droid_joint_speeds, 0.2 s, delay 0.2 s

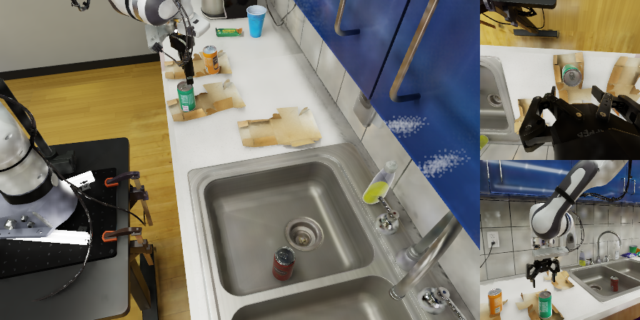R joints 33 14 5 -125 -3 138 34, 439 347 147, 0 -1 -100, -7 100 -1, 88. Camera 407 -573 789, 14 62 -77, 97 -22 0

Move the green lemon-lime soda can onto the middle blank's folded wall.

[0.00, 0.16, -0.01, -0.01, -0.01, 0.15, 0.01, 0.00]
